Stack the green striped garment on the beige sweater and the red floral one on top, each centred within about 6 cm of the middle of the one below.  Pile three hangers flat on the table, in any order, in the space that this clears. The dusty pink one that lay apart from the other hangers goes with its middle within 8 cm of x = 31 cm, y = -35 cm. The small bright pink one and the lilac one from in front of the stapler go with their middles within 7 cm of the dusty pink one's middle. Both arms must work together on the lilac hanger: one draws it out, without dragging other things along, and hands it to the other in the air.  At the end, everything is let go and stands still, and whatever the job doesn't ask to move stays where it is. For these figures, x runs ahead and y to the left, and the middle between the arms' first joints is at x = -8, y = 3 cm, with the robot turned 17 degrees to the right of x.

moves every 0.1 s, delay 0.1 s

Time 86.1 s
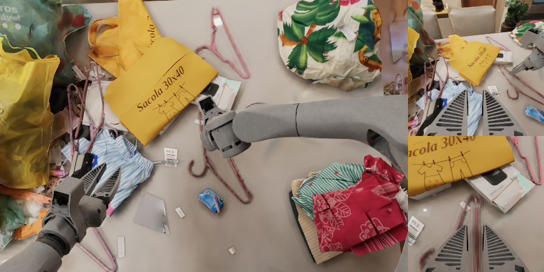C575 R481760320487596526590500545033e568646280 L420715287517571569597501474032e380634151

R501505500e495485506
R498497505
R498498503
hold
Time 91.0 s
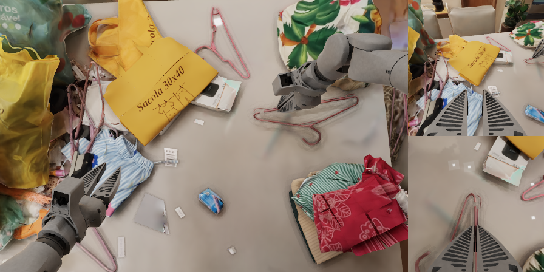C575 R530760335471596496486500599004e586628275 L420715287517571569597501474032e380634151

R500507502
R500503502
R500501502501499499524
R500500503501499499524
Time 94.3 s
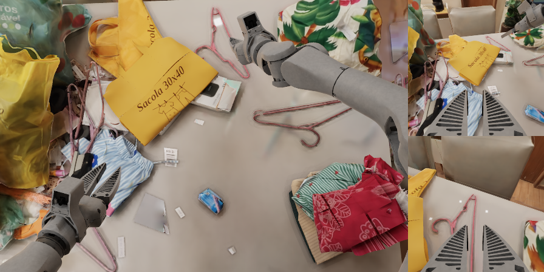C575 R499749391476575562592498539033e571653276 L420715287517571569597501474032e380634151

R494523497
R496510496
R497502498
R498501498
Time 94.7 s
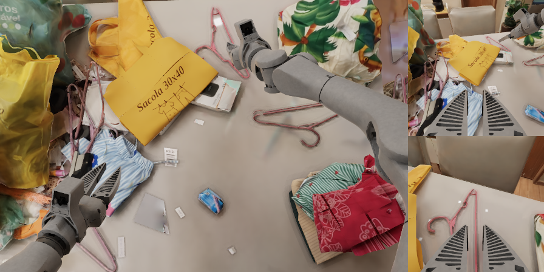C575 R498755391476575562593499538033e567657275 L420715287517571569597501474032e380634151

R498501498
R497501498
R498501498
R498501499
R499500499
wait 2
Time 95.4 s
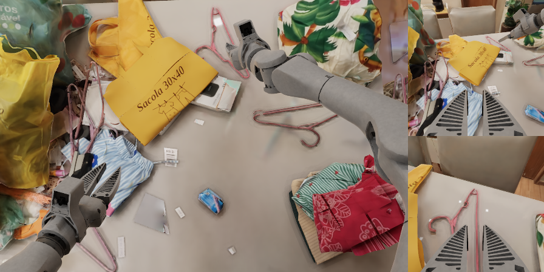C575 R498755391475575562592499538033e567657275 L420715287517571569597501474032e380634151

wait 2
R501502500
R501505500
R501506500
R500506500
R500506500
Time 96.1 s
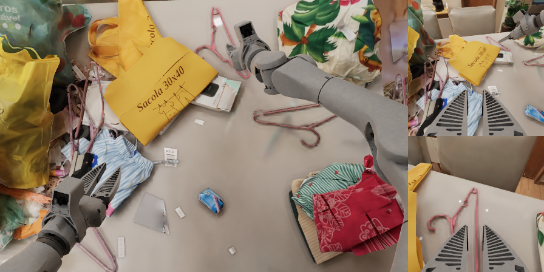C575 R498757391475575562593499538033e566658275 L420715287517571569597501474032e380634151

R500506500
R500506499
R500507499
R500506500
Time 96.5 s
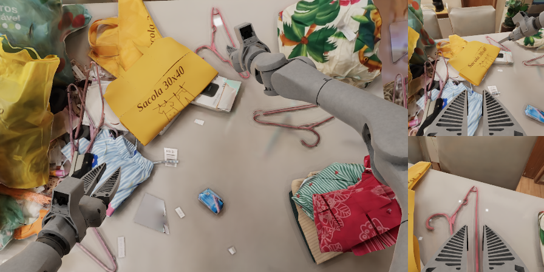C575 R498759390475575562593499538033e565659275 L420715287517571569597501474032e380634151

R500504500
R500502500
R500502500
R500502500
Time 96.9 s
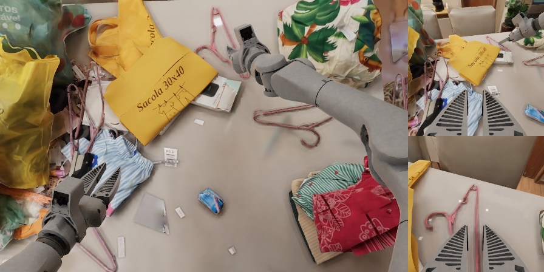C575 R498760390475575562593499538033e565659275 L420715287517571569597501474032e380634151

R499502500
hold
R500502500
hold
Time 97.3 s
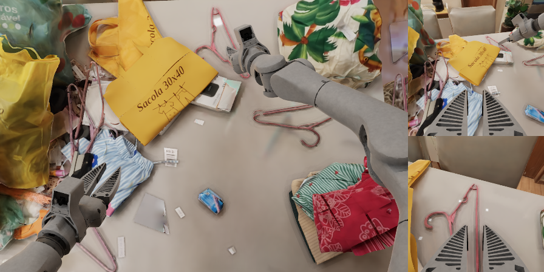C575 R498760390475575562593499538033e565660275 L420715287517571569597501474032e380634151

R500502500
hold
R500502500
hold
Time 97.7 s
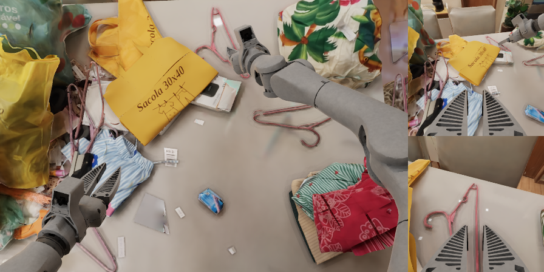C575 R498761390475575562593499538033e564660274 L420715287517571569597501474032e380634151

hold
R499501500
R499502500
R500502500
hold
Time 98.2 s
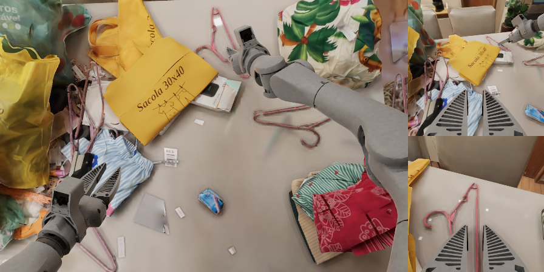C575 R498762390475575562593499538033e564660274 L420715287517571569597501474032e380634151

R500501500
R500502500
R500502500
R500501500500500500468
R500500500500500500468
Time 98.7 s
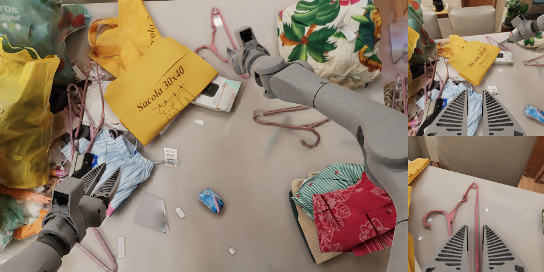C575 R498762390475575562593499538024e564661274 L420715287517571569597501474032e380634151

R500500500500500500485
hold
hold
R509496501500501500500
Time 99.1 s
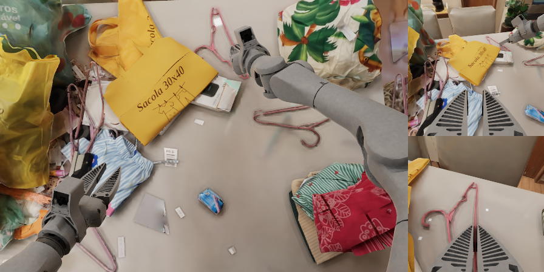C575 R498762390475575562593499538005e565660274 L420715287517571569597501474032e380634151

R518493502500502500496
R527480495500503500496
R531468488500503500496
R534461478500499500496
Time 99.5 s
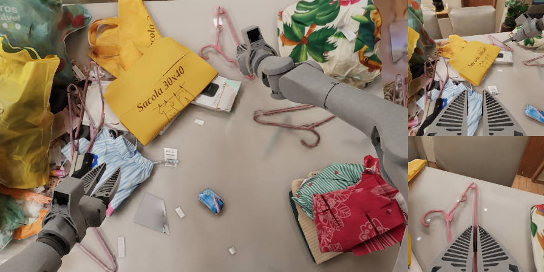C575 R506757387477575562593499536005e575656272 L420715287517571569597501474032e380634151

R535460472500495500496
R539472463500487500496e558480468
R540483458500480500496e554485460
R544496455499478500496
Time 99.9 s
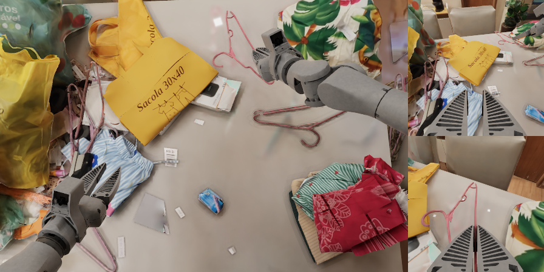C575 R517745373465574557585499553005e594648262 L420715287517571569597501474032e380634151

R544500456499478500496
R545496465501479500496
R545495470501479501496
R549498475501479501496
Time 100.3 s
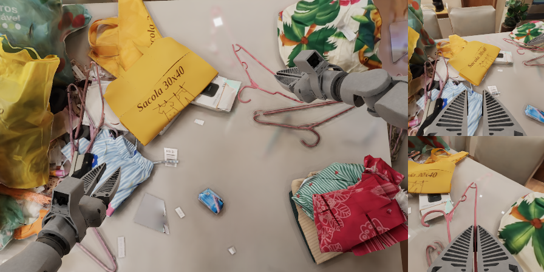C575 R531746354448575541562500578005e606644249 L420715287517571569597501474032e380634151

R553499479501479500496
R553501480501480500496
R553504479501480500496e494515502
R540514484500485500496e488523507
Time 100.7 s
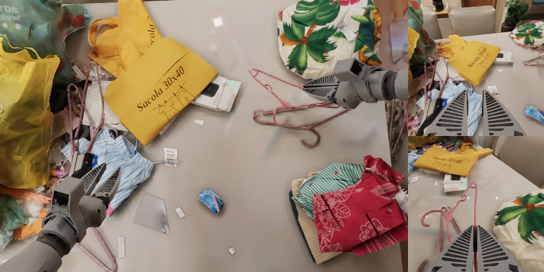C575 R552746344437574524535499594005e607646246 L420715287517571569597501474032e380634151

R527525488500490500496
R511530492499495499496
R502526498
R497517501
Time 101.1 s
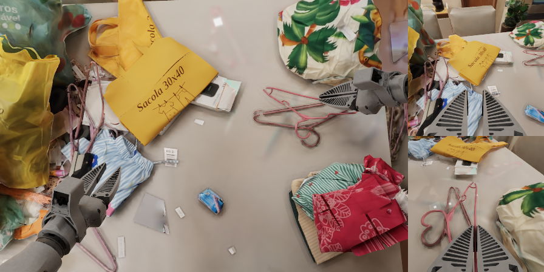C575 R559754341436575518527499596005e602653249 L420715287517571569597501474032e380634151

R498511501
R498504502
R498499503
R498497503501500502522
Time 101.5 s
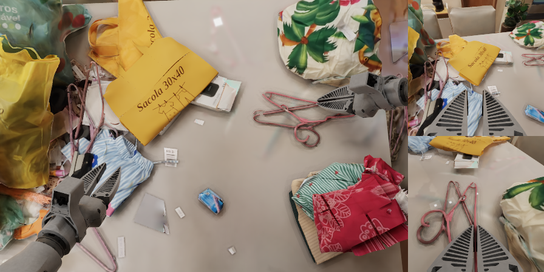C575 R559759340437576517526500597005e600657250 L420715287517571569597501474032e380634151

R498496504501501502523
R498498503501501501519
R498498503
R501499502
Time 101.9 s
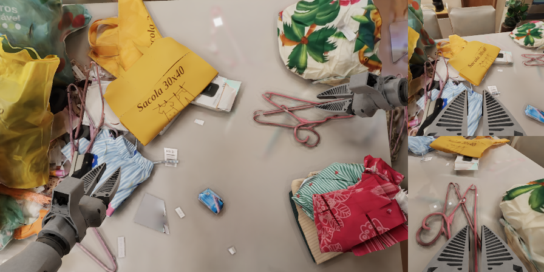C575 R558759340436575518526499596025e599657250 L420715287517571569597501474032e380634151

hold
hold
hold
hold
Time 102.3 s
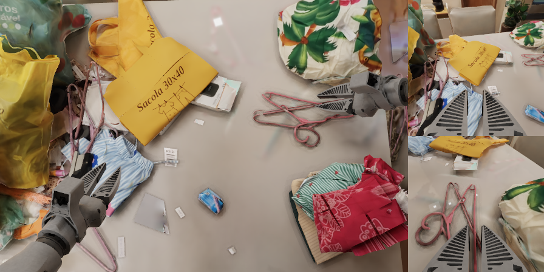C575 R558759341436575518527499596025e601655250 L420715287517571569597501474032e381634150

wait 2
R499485500 L494508488498494500500
R499470500 L488516476496487500500
R498457498500499499508 L484522464494481499500
R495452495500499497508 L481524459493477498500
R483455490500498496506 L478525456493476498500e532488476
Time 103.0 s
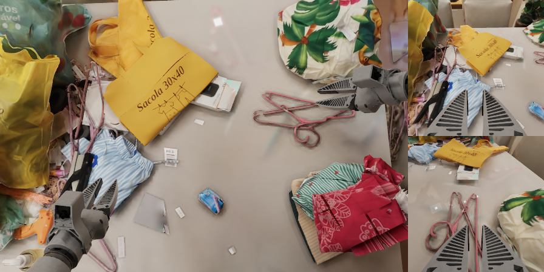C575 R555744340436575517526500597031e606648247 L414724274502576565600499498032e389633143

R474461485499497495500 L477525457493476499500e529487481
R466471481499496494500 L478526455492476499500
R461477479500495493500e506489492 L479526456493476499500
R459480477500495493500e503493496 L478527459494477499500
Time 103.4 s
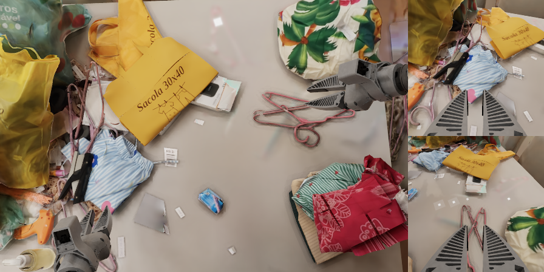C575 R541731334440579514521499598033e611639243 L406735257484582555595499530032e401632136

R459484474498495494500 L478529459493477499500
R467488477498496494500 L482532468494482499500e516514497
R471486486500496495500 L488535479497487499500e508518501
R484492492500498497500 L494534490499493500500
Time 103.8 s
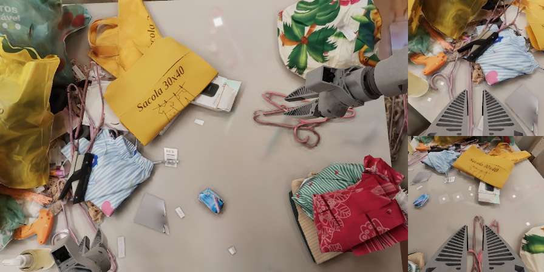C575 R527726325446584508515500599033e611636243 L399748244473586542585501553032e409636133

R494496498 L496531496
L498517501
L499505502
L500500503
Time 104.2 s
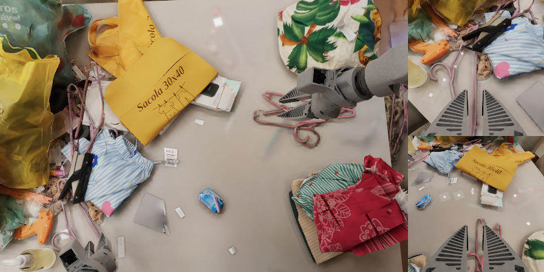C575 R526725325446584508515500599033e611636244 L398755242471586541583502555032e410641134

hold
hold
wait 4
L500502500
L500504499
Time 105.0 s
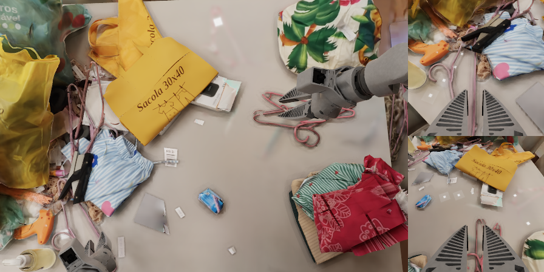C575 R526725325447584508515500599033e611635244 L398756243471586541583501555032e410641134

L500505499
L500505500
L500506500
L500505500
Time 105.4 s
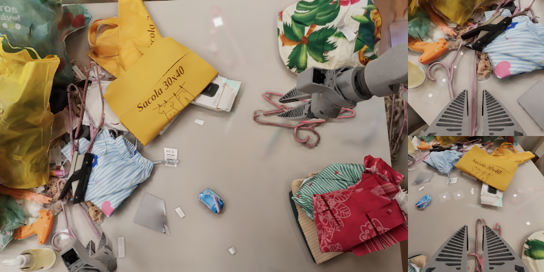C575 R526725325447584508515500599033e611635244 L398758243471586541583501555032e410642134

L500505499
L500505500
L500505500500501500500
L500504500
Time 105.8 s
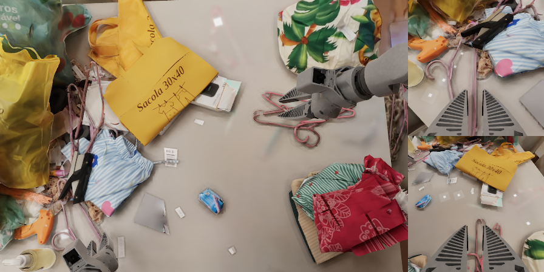C575 R526725325447584508515500599033e611635244 L398760243471586542584501555032e410643134

L499502499
L500501500
L500501500
L499502500
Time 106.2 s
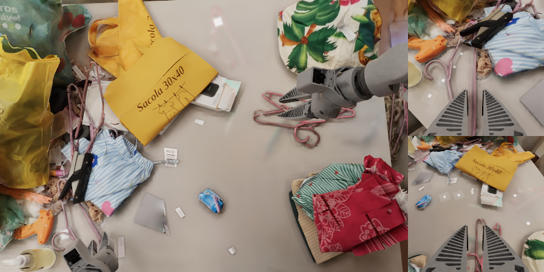C575 R526725325447584508515500599033e611635244 L398760243472586542584501555032e409643134

hold
L500501500
L500501500
hold
L500502500
hold
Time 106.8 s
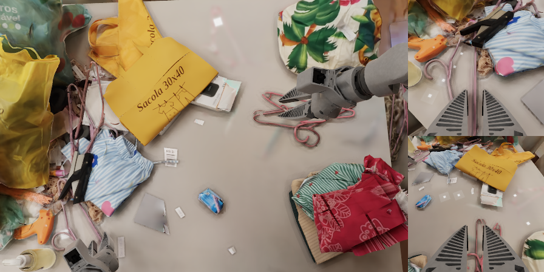C575 R526725325447584508515500599033e611635244 L398761242471586542584501555032e409643135

hold
L500501500
L500502500
L500502500
hold
